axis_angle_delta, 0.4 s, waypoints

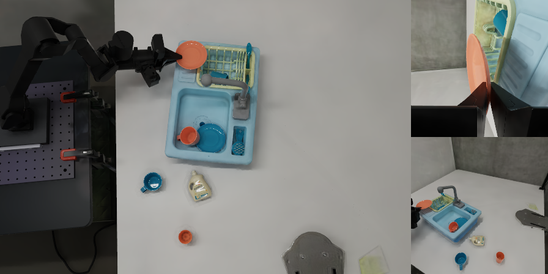R 469 169 147, 95 11 -28, -28 -4 -96, 1. Camera 519 -348 1207, 1 24 -97, 100 -8 -1

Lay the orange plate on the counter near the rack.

position: -2.7 0.4 -1.7; rotation: 0.89 -0.08 -0.44 2.3; gripper: 0.0
